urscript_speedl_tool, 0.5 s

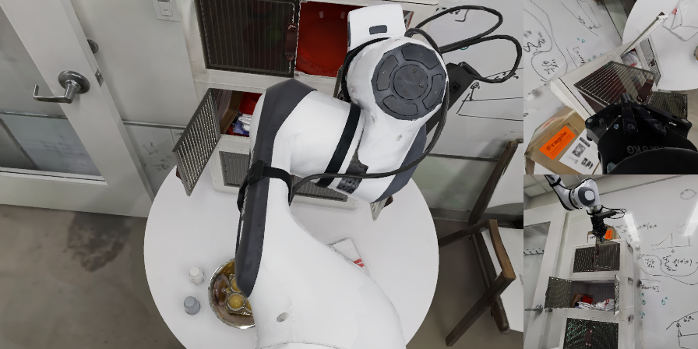R 163 561 511, 9 71 69, -60 60 -54, 0. Camera 1315, 0 87 50, 100 0 0

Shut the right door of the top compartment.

speedl(in_tool([-0.078, -0.028, 0.062, 0.00, 0.00, 0.00]), a=5)
rq_move(252)
